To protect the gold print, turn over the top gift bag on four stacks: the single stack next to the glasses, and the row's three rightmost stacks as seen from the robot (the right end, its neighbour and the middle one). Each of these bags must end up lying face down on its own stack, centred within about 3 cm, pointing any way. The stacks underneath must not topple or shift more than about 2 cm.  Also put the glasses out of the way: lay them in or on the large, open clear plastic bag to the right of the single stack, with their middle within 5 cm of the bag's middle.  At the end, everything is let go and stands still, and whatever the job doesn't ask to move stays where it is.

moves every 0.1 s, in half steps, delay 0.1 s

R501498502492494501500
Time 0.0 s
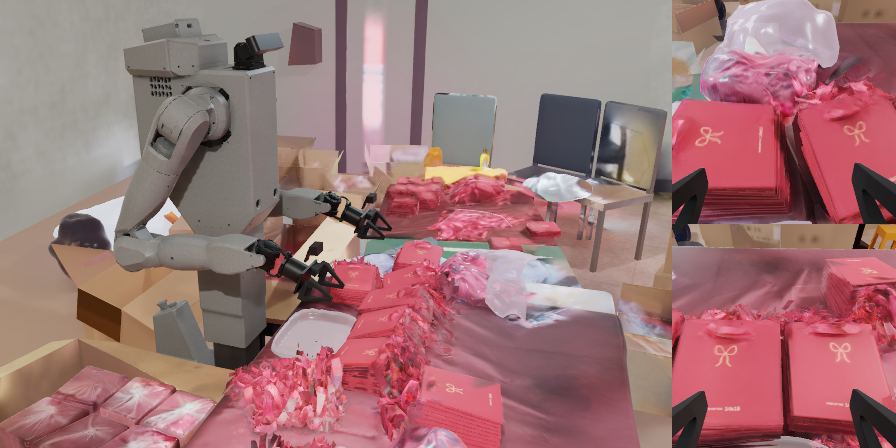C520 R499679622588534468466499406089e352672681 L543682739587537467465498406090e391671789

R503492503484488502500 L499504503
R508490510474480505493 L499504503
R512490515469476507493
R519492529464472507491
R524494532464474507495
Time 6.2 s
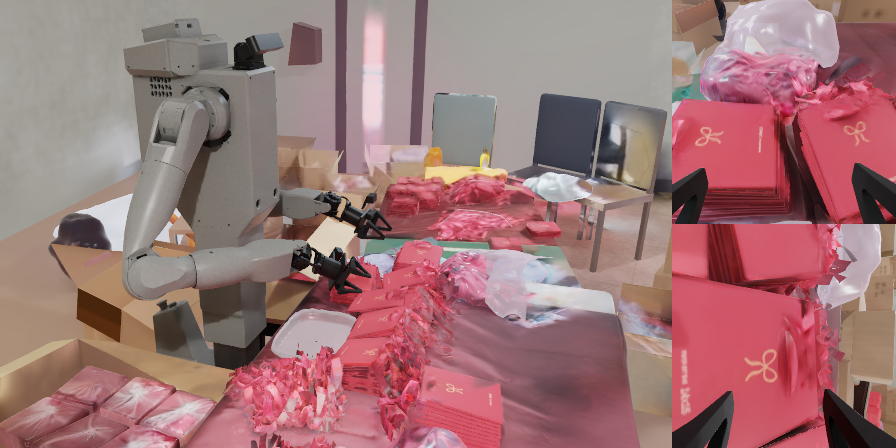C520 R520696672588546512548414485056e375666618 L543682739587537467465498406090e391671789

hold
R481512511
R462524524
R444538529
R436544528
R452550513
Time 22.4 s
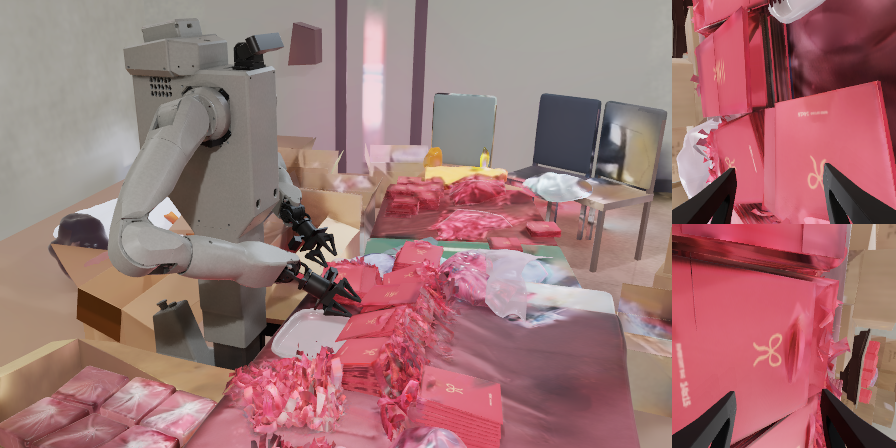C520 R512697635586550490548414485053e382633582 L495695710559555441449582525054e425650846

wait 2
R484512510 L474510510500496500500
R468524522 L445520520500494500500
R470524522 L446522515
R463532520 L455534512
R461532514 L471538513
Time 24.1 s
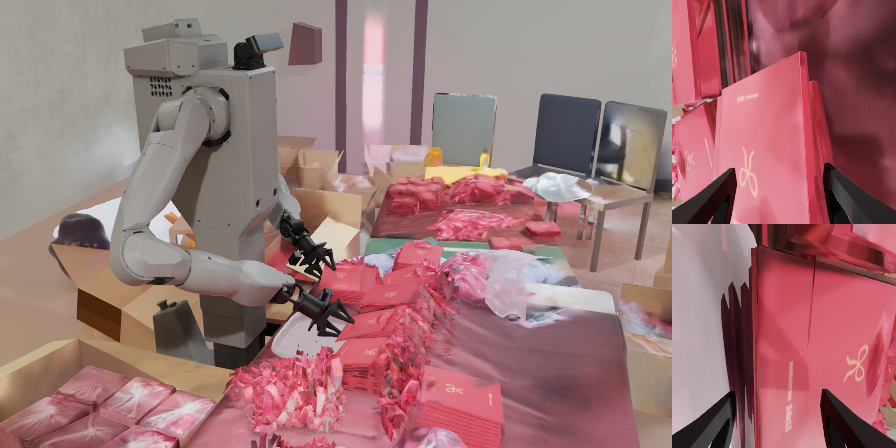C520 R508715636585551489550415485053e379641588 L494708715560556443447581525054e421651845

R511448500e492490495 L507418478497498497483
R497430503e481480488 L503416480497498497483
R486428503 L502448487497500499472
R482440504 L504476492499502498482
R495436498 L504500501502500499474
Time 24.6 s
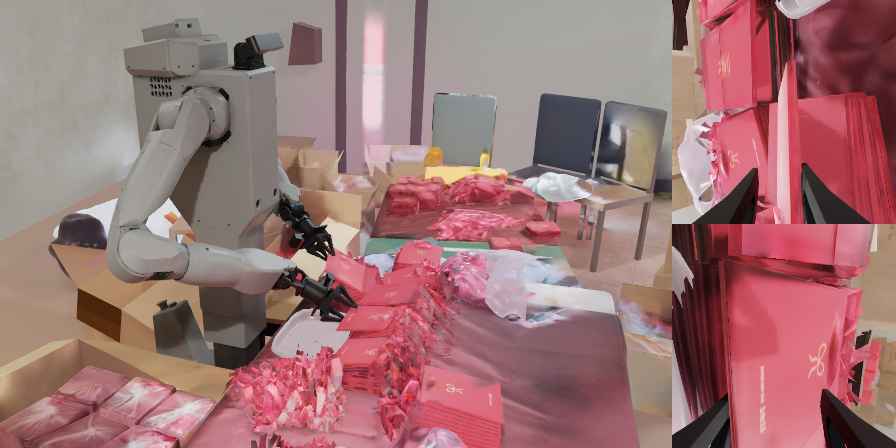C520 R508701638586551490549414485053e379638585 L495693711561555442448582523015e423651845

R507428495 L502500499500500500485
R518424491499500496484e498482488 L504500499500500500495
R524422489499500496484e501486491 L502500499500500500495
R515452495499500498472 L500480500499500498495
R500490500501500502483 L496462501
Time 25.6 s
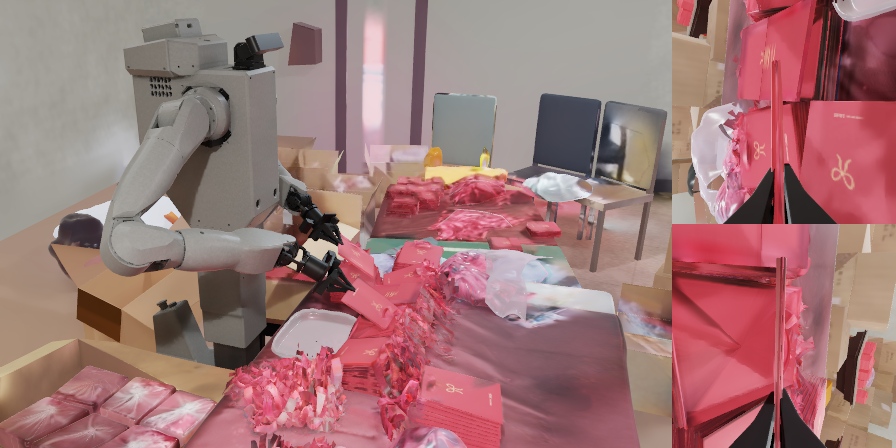C520 R511685637586550490549414485003e378633582 L503681710562547438440580501006e419654842

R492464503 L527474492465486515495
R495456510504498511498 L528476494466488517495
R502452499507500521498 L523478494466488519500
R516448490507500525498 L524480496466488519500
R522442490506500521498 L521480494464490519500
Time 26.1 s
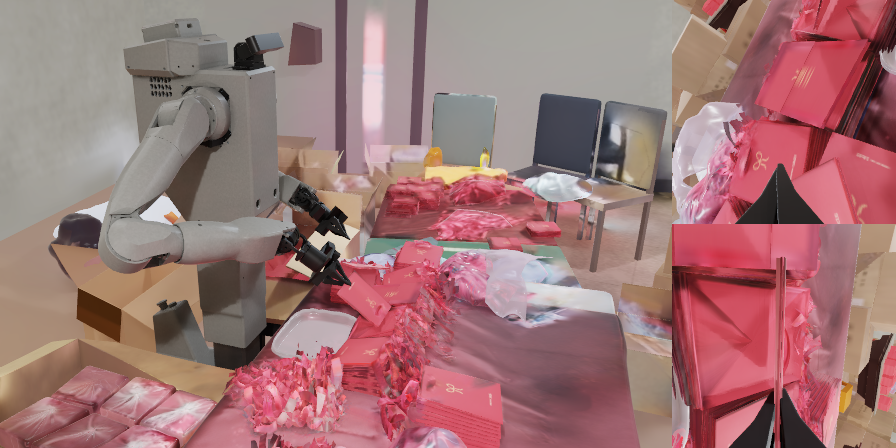C520 R509678637577563493561423481003e379630580 L510674708563536432431566471000e411658835

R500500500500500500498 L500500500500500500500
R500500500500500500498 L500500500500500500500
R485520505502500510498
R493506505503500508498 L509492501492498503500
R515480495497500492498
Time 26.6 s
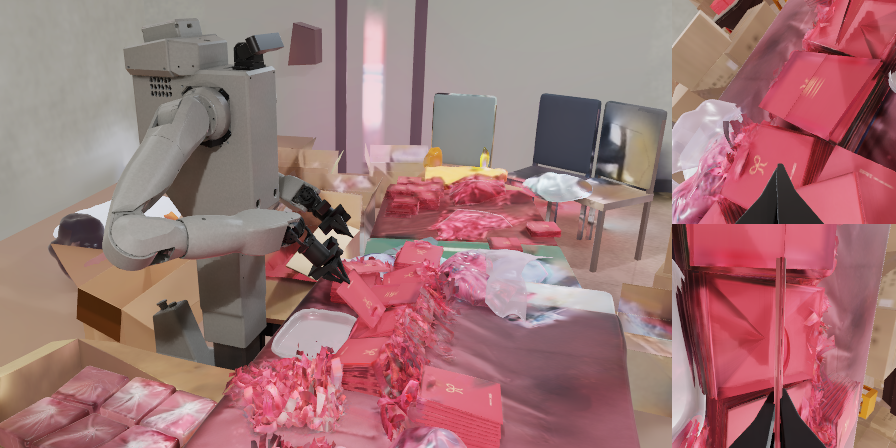C520 R508678638572569494566428479003e381629579 L512673709563534431429562466000e408659832

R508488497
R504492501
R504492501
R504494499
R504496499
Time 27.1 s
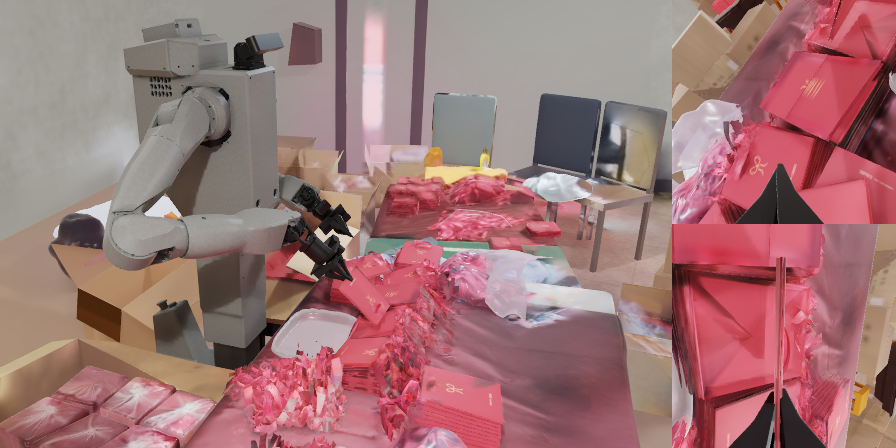C520 R509677637573568493565427480003e382628579 L512673708563534431429562466000e408659832

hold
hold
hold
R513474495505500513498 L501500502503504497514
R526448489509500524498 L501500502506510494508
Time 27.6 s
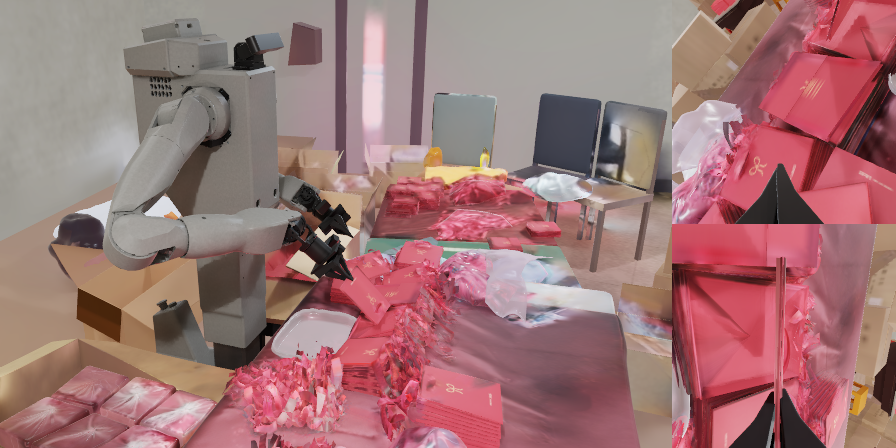C520 R508677637571571494568430480003e384628578 L511673708563534430429562467002e409659833

R539428484509502520498 L501500504507512491506
R541434485509502518498 L506502511512518487506
R528462494510500526498 L505502515515526484509
R519480500512500532498e559508504 L511504526518530481515
R523480498511500530498e560512508 L514506533518528479511
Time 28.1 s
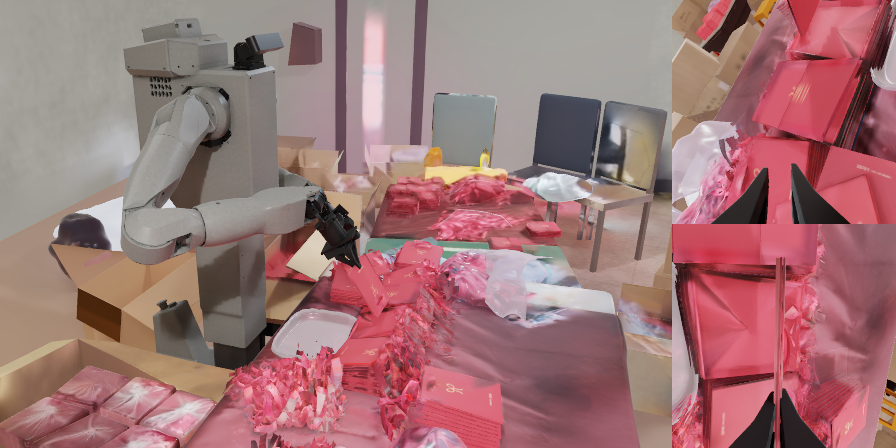C520 R514666635554584500582448475003e395624576 L510674709554535423430570483016e416655840

R527484499511500530498 L513510536518528479516
R527488499511500530498 L509512537518530481511
R530486495511502530498 L511514543519530482515
R529488498511500530498 L514514544518530481510
R529494498511500530498 L514516544518530481515
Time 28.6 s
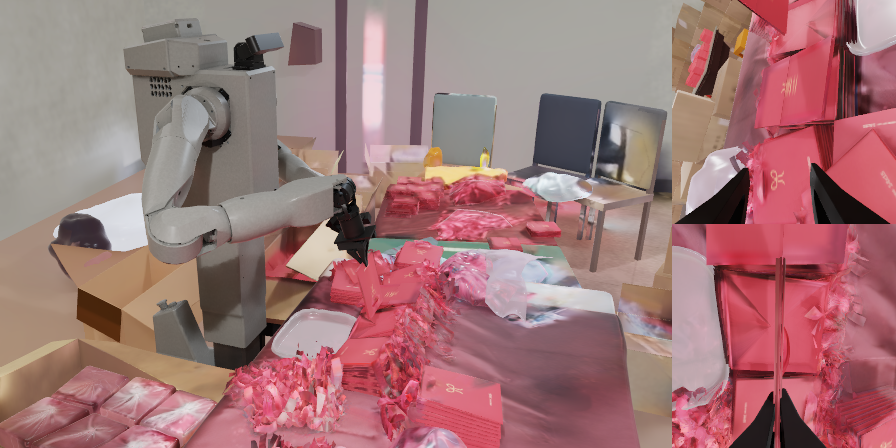C520 R518664633527596508592476470003e410625577 L513675717539538416442581509040e430642853

R527498499511500530498 L511518543518530481511
R529508498511500530498 L511516543518528481507
R529514498512500532498 L511518541519528482500
R528522501512500532498 L509518537517528483500
R526526501512500532498 L510516533517528481500
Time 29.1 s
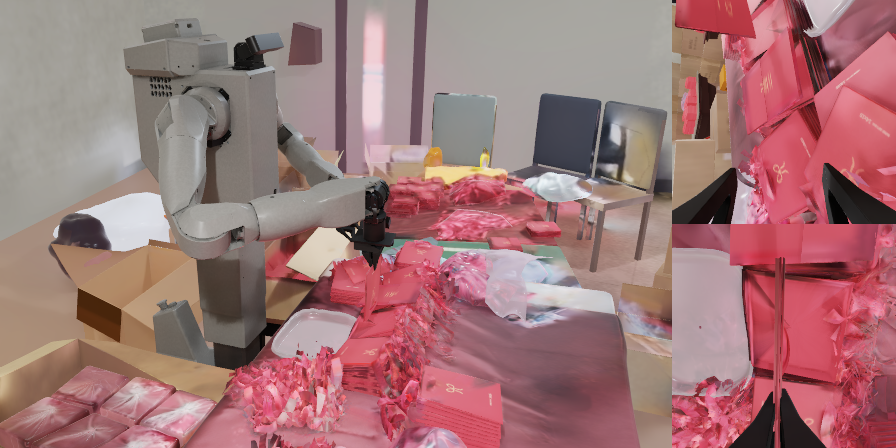C520 R524667631497598518595509470003e426623580 L514681728522546414463585537053e443629862

R518516504507500519498e545470501 L509508520510518488500
R517516505505500515498e539462496 L510504511509514490500
R513508500505500515498 L507504508507516489500
R522504486503504514498 L505506509509516488500
R515508495504502511498e530474502 L510504509507512491500
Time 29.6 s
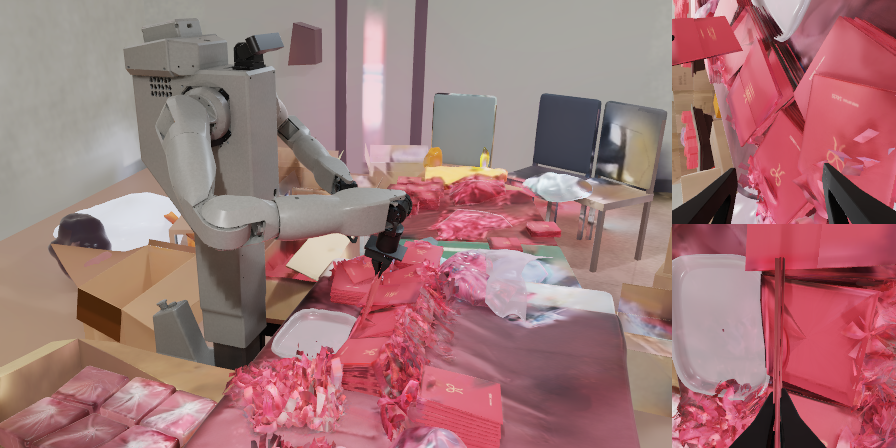C520 R527671631482596523592525470003e436619582 L515683731514551415476585547053e448624864

R506514506505498513498e530470500 L506502504506508494500
R508508504504500511498 L505502502504508494500
R518500496503502508498 L503502501504508494500
R511508500503500509498e527476505 L505502502504508494500
R503512503503500509498e525468499 L505500502502504495500
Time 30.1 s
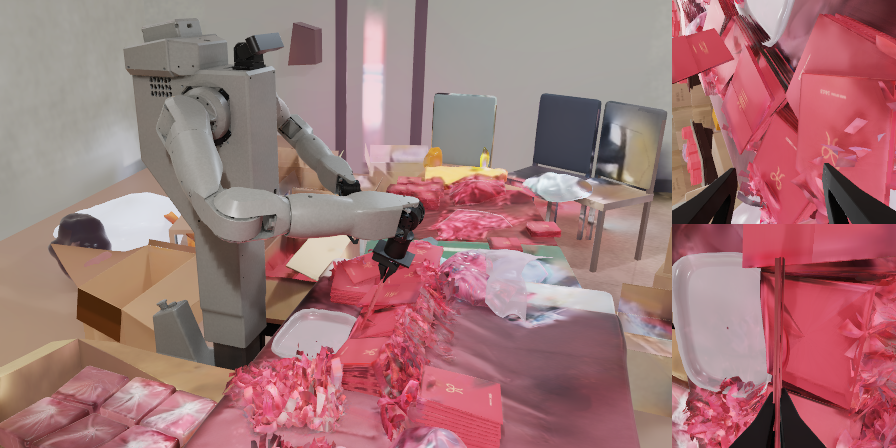C520 R529675630471592526589536471003e442615583 L515684732510554416484584552053e451623864

R505502502 L505498502
R513488500
R507492502
hold
R497504503
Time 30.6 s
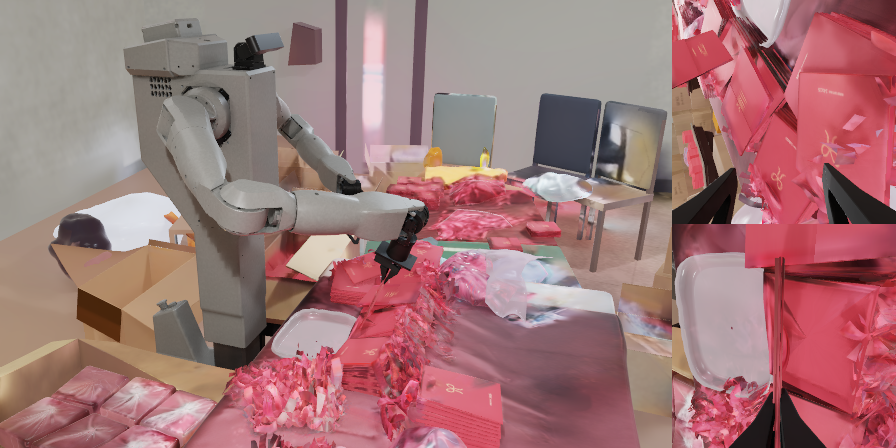C520 R530675630470592526588537471003e445611583 L516684732510555417485583553053e452623864

R499502503
hold
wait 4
R508512497500500500509
R517522494
R535530490
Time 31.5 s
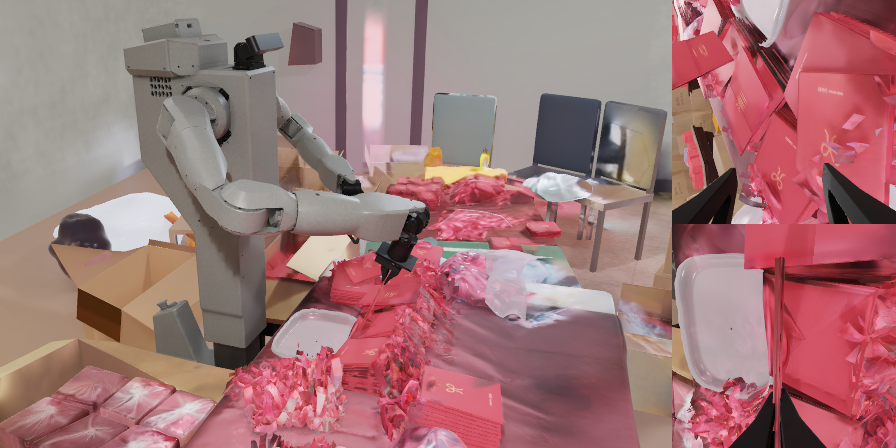C520 R532676630470592527588537471003e447611584 L516684732510555417486583553053e452623864

R543534489e544486522
R545538490e547482523
R548534485496498495500
R542526487495500493509
R530534489494500496500
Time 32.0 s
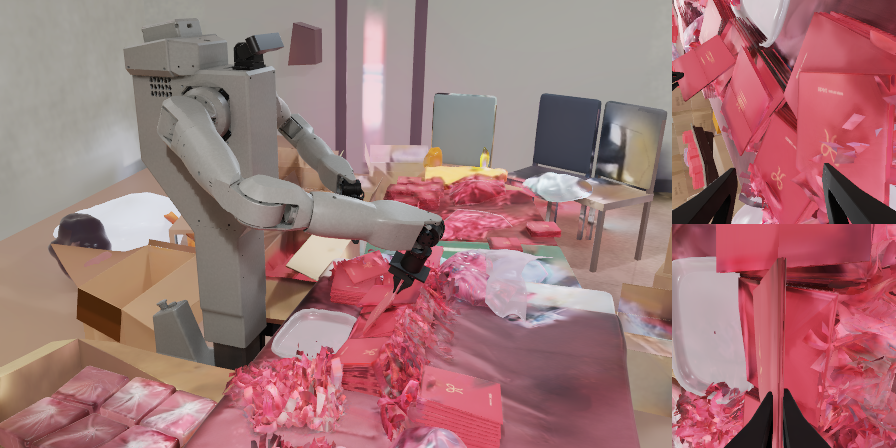C520 R539682628467590529587541473007e454610589 L516684732510555417486583553053e452623864

R526534489494500496509e520496514
R523534487494500494500e517494511
R519526489494500494500
R516524490496500495509
R513528489
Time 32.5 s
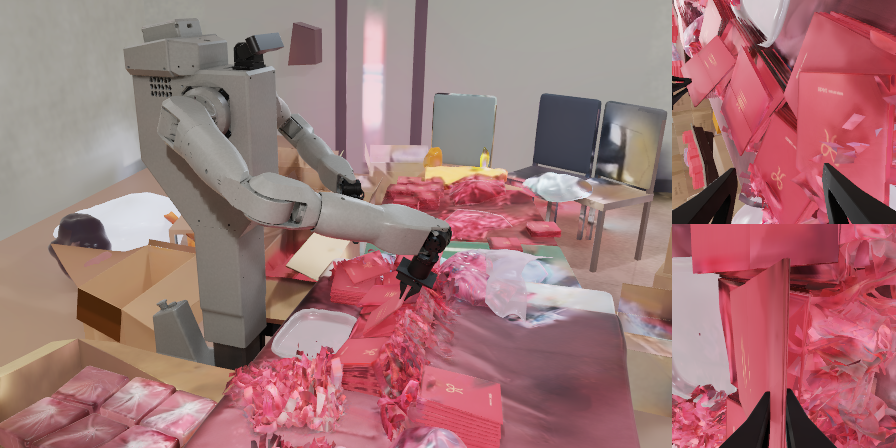C520 R544686627468590529587540472010e458610592 L516684732510555417486583553053e452623864

R515526488497500497515
R514524491495500498514
R505516496498500501509
R503506501
hold
